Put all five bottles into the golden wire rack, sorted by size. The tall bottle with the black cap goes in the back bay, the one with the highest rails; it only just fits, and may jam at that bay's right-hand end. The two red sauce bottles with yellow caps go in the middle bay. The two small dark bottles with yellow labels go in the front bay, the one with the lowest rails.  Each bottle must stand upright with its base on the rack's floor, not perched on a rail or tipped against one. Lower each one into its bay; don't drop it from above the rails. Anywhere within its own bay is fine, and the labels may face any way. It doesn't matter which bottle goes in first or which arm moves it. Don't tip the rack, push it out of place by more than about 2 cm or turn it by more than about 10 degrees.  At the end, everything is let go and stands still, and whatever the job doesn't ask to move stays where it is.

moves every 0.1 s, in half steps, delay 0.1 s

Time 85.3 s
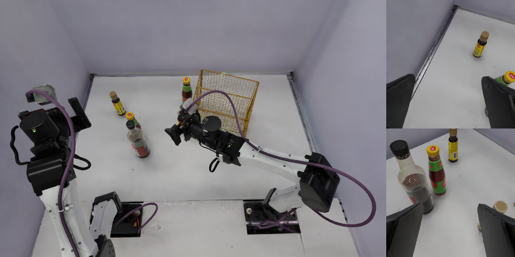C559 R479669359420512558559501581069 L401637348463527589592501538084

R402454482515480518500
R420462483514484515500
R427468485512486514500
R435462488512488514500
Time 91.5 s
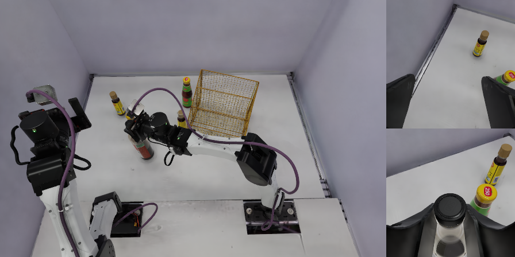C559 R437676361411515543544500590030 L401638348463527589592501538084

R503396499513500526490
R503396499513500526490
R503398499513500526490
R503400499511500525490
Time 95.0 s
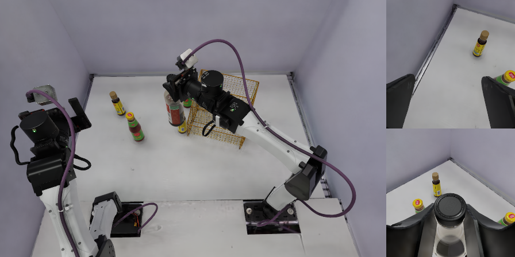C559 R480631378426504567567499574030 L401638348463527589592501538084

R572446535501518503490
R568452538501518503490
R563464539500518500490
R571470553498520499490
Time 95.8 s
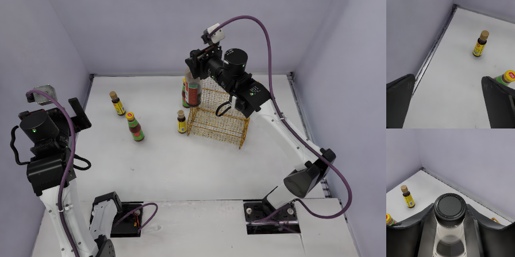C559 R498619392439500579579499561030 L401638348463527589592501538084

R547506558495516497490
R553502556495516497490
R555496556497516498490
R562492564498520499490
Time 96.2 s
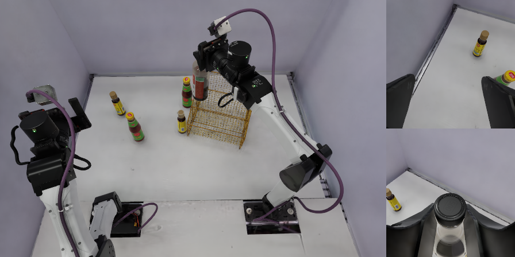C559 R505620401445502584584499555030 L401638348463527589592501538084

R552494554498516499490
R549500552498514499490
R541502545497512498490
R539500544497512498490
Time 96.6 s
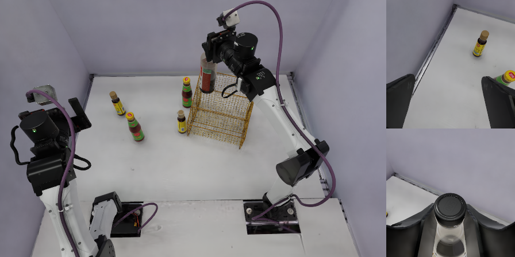C559 R513619410453502588588499547030 L401638348463527589592501538084

R543500541497512498490
R538500534498510499490
R527502521497508498490
R522502518498506499490
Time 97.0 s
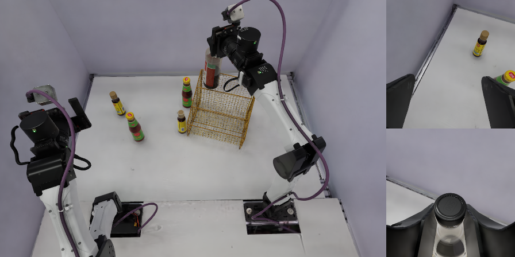C559 R518619416457502590590499543030 L401638348463527589592501538084

R520500517498506499490
R522498518498506499490
R525498521498506499490
R527498521498506499490
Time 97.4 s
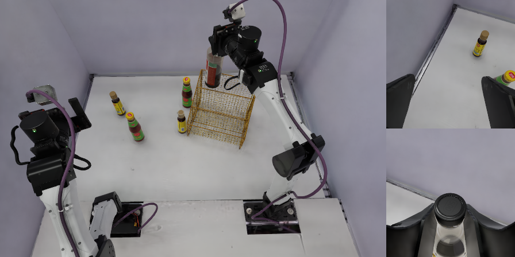C559 R519619418458502591591499542030 L401638348463527589592501538084

R526500520498506499490
R521502515498506499490
R516502509
R511500504
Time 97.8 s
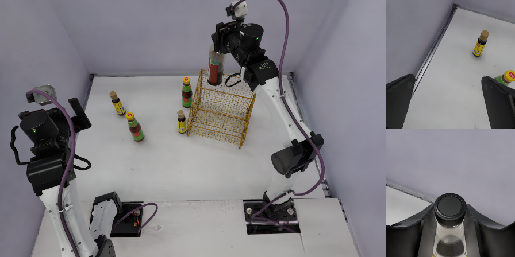C559 R521619420460502592592499540030 L401638348463527589592501538084

R510500503
R511500504
R510500503
R510500503
R510500503
R507502504
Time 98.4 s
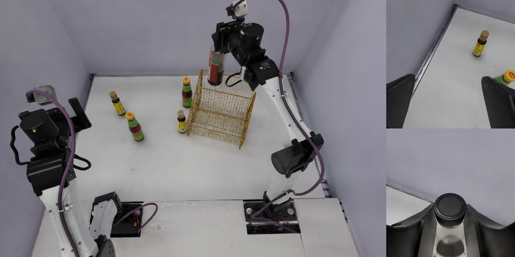C559 R521618420461502592592499540030 L401638348463527589592501538084

R503502502
hold
hold
hold
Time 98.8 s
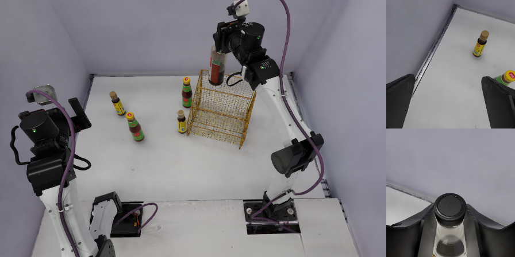C559 R522619421461503592592499539030 L401638348463527589592501538084

hold
R501506505
R503514511
R504522514
R504532516500502500490
R503542515
R500546512
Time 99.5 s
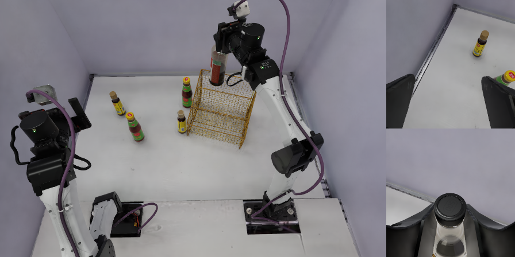C559 R523622422462504592592499538030 L401638348463527589592501538084

R501542505
R504528500506500501490
R506532494510500503490
R508534486513500505490
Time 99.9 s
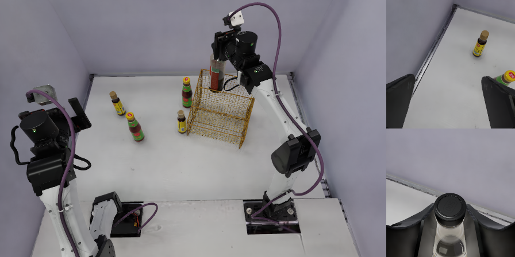C559 R522633424462509592592499538030 L401638348463527589592501538084

R510550483511500504490
R510552483513500505490
R509528484513500505490
R507530483515500506490
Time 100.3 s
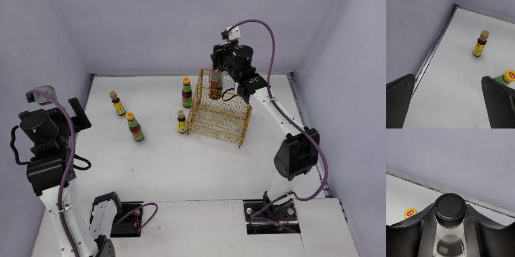C559 R522648424462510592593499538030 L401638348463527589592501538084

R508530482515500506490
R508524482515500506490
R508522482513500505490
R507508483515498506490
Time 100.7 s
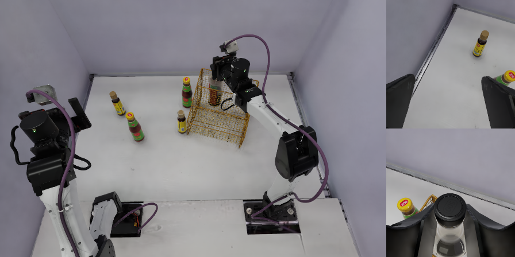C559 R522658424463510592593499538030 L401638348463527589592501538084

R507510483513498505490
R507506483512498507490
R505492484512498507490
R502490485513498505490
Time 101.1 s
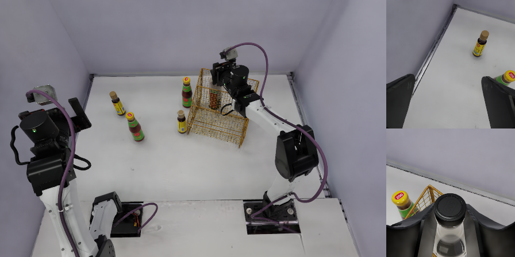C559 R523664423463509592593499537030 L401638348463527589592501538084

R502488485513498505490
R502494485511498504490
R502498485509498505490
R501500487509498505490
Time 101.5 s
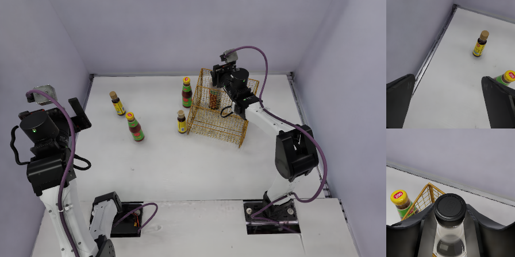C559 R523665423463507593593499537030 L401638348463527589592501538084

R501502487509498505490
R501500487509498505490
R500498488507498504490
R500498488505498503490
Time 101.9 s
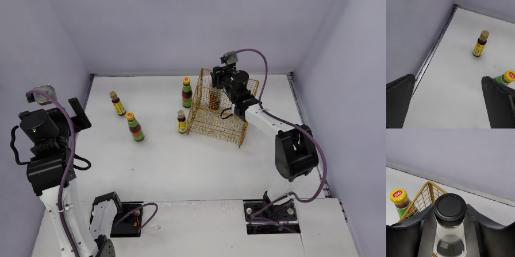C559 R523666423463506593593499537030 L401638348463527589592501538084

R500498488
R500498488
R500498488
R502498489
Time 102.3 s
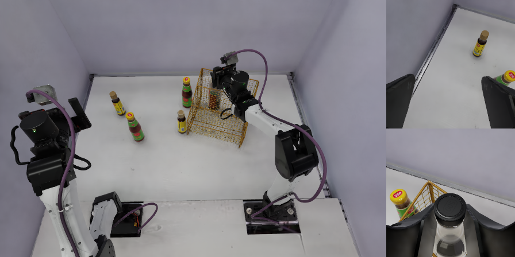C559 R523666423463504593593499537030 L401638348463527589592501538084

R502498489
R501498491
R501500491
R501500494
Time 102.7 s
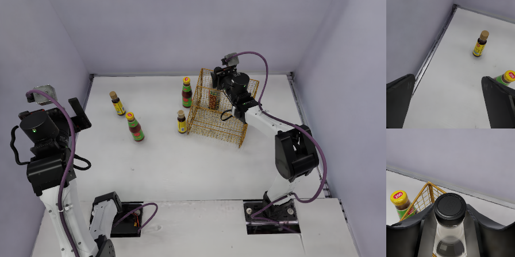C559 R524666422463502593593500537030 L401638348463527589592501538084

R500500496
hold
hold
hold
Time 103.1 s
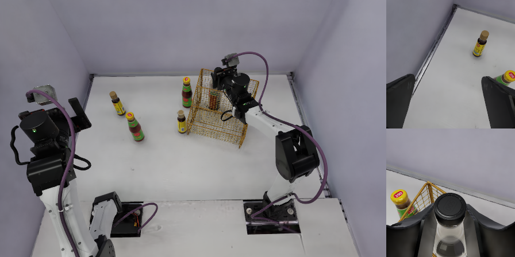C559 R524666422463502593593500537030 L401638348463527589592501538084

hold
hold
hold
hold
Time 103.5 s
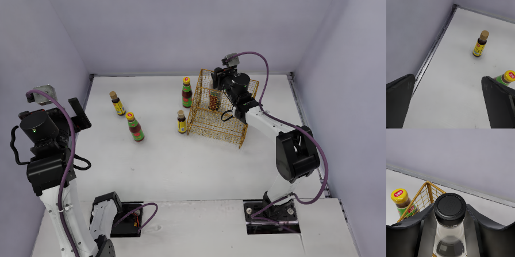C559 R524666422463503593593500537030 L401638348463527589592501538084

R497498501500500500518
R497498501500498500518
R497498501500498500517
R498516503
R498552508487500495500
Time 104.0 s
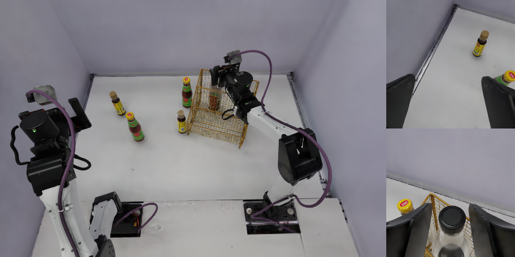C559 R524657421462495592592500538046 L401638348463527589592501538084

R498574511482502492500
R499574509482502492500
R505562496482502492514
R511540481483502493514
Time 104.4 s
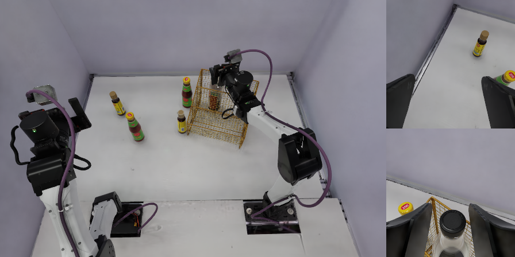C559 R523659421462495592592500538048 L401638348463527589592501538084

R522508455487502495519
R529478434493502496509
R523462421498498499506
R512456421502496501500
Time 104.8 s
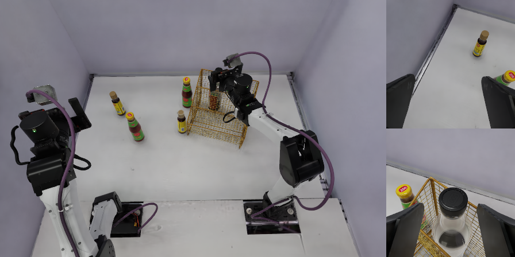C559 R526662415462504592592500538067 L401638348463527589592501538084

R480484428498490499500
R450520431493484496500
R446534445490484497500
R436536446490482494500
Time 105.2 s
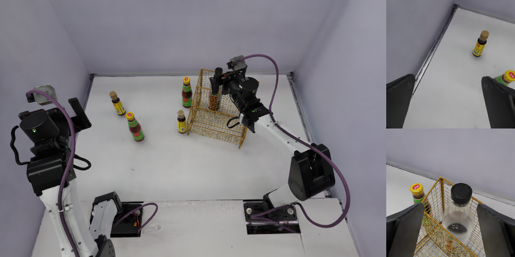C559 R522660406457503590590500543067 L401638348463527589592501538084

R437524449493482496500
R425520447495480497500
R441518454495484497500
R439524457493484496500
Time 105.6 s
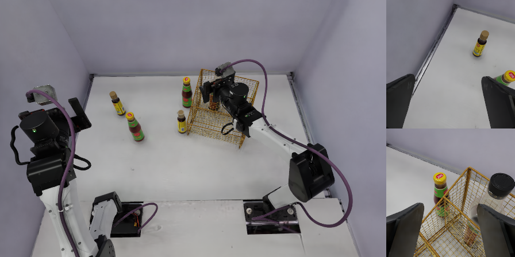C559 R513662401450506586586500550067 L401638348463527589592501538084

R437530461491484495500
R422536455491480495500
R435534464491484495500
R433536468492486493500
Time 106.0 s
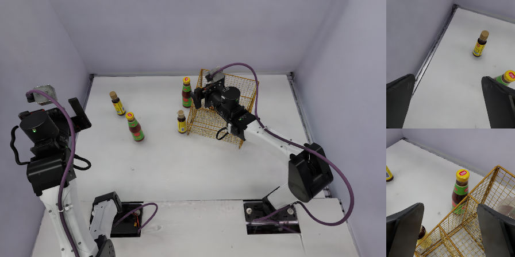C559 R502665395441510580581500559067 L401638348463527589592501538084

R432530470492484493500
R416528465492482493500
R433516472495486497500
R433510472495486497500
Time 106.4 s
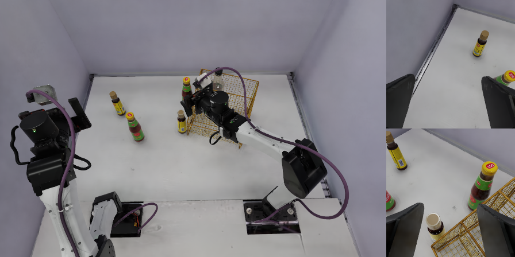C559 R492671390435516575575500566067 L401638348463527589592501538084

R431510471496486495500
R415512467496484495500
R429512470498486496500
R431518471496486495500
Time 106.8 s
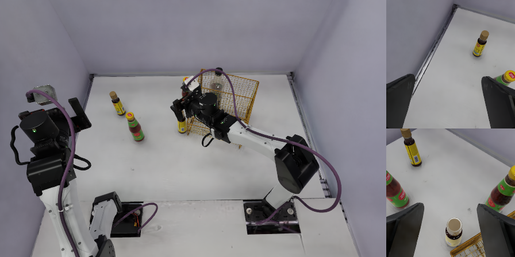C559 R481674386430518569570500572067 L401638348463527589592501538084

R433516472496488495500
R416512469496486495500
R429508470498488496500
R432514470496488495500
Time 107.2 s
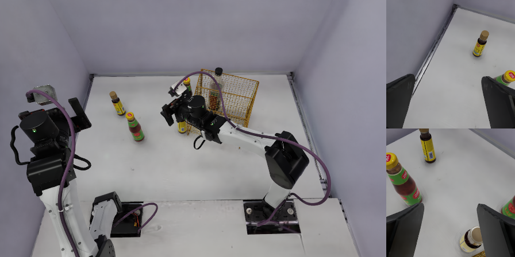C559 R470677382425522563564500577067 L401638348463527589592501538084

R433514472496488495500
R418514470496486495500
R431510471498488496500
R436514472498490496500
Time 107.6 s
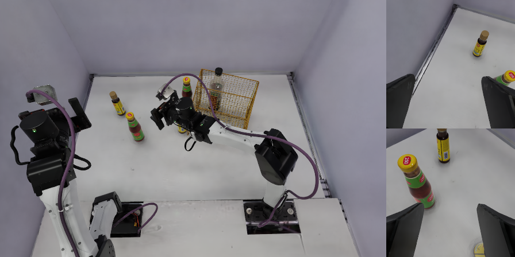C559 R460679379422524558559500580067 L401638348463527589592501538084

R445512475498492496500
R442506480499492497500
R445506479499492497500
R454506480498494496500
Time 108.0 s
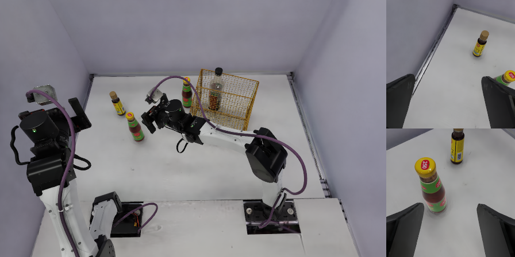C559 R452681376420526554556500583067 L401638348463527589592501538084

R470504485
R475500488
R478500487500498500500
R475500488500496500500
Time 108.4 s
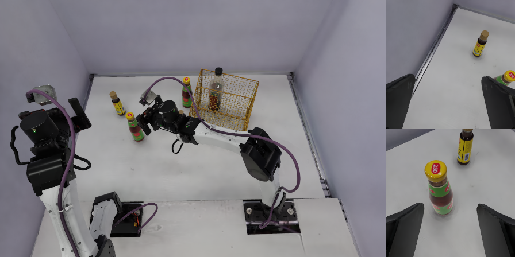C559 R449682375419528552554500584067 L401638348463527589592501538084

R473502487
R471502486
R471500486500496500500
R476498486
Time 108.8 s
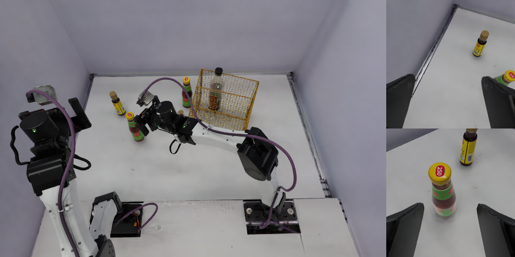C559 R446683375419528551553500585067 L401638348463527589592501538084

R483496490
R489496491
R490494489
R490496489
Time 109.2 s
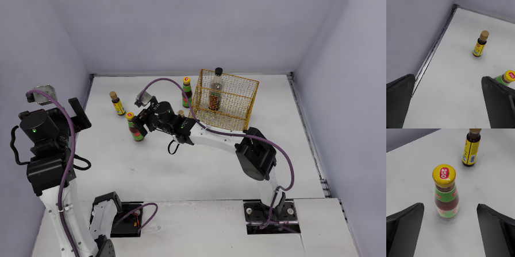C559 R445684374418528551553500585067 L401638348463527589592501538084

R489496491
R491496492
R494498494
hold
hold
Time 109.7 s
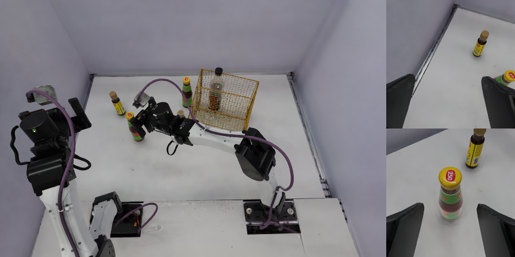C559 R444683373418528550552500586067 L401638348463527589592501538084

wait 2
R493506508
R484514511
R470524520
R458532524
R452532527
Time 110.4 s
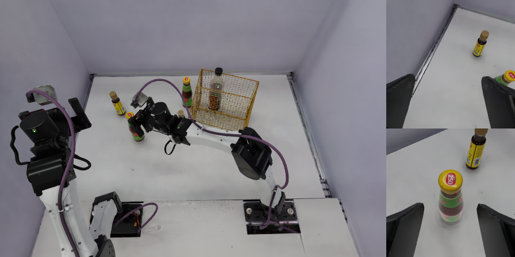C559 R440686375418528549552500586067 L401638348463527589592501538084

R448526530
R454516527
R460508525
R478502515500500500481
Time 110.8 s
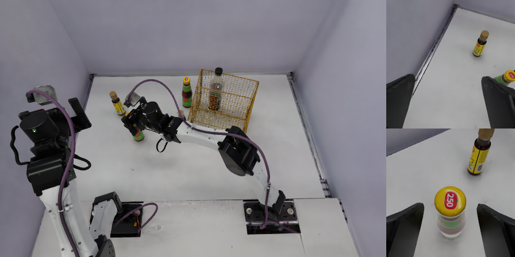C559 R433690379418528549551500586067 L401638348463527589592501538084

R489500507501502498481
R500500500499500497485
hold
hold
